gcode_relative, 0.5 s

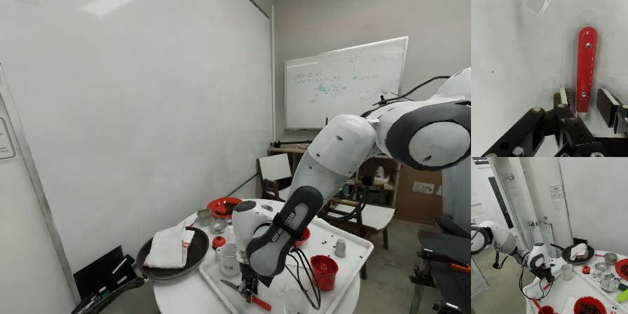R 653 126 23, -2 -1 -100, 4 100 -1, 32. Camera 392 565 649, 54 -80 -25, -84 -55 -6

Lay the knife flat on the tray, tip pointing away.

G91 G1 X0.5 Y0.3 Z-0.5 A-0.2 B-0.1 C0.1 S0.3
